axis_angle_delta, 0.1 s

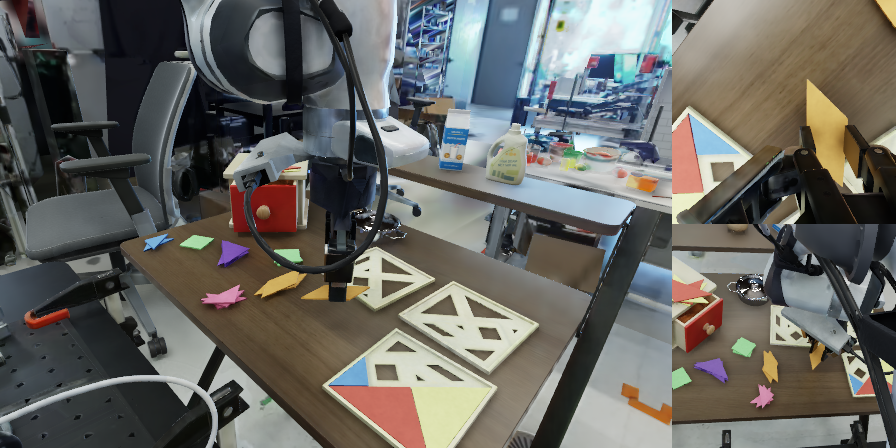R 542 -66 51, -1 0 -100, 69 72 -1, 29. Camera 249 -348 318, 65 64 -41, 71 -70 4

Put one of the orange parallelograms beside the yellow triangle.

position: 1.2 -7.1 -0.3; rotation: 0.00 -0.03 -1.00 18.9; gripper: 0.0
